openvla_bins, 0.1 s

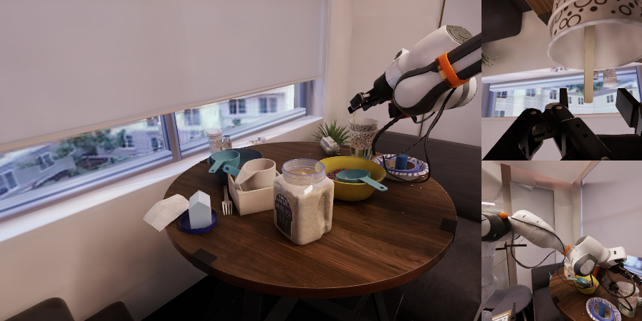R 380 -168 922, -27 30 92, -92 21 -33, 53. Camera 393, -7 -92 -38

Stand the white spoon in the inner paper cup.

128 127 127 128 128 128 152
